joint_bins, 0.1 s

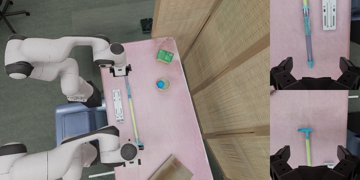R joints 1 -37 0 -155 0 119 47, 344 -244 283, 1 -1 -100, -100 0 -1, 85. L joints 0 -38 1 -156 2 117 46, 331 263 276, -2 2 -100, -100 1 2, 85. Camera 377 -199 1359, 3 29 -96, 99 -13 -1

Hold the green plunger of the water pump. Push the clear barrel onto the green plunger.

129 135 130 125 129 137 130 255 130 133 130 125 129 137 130 255
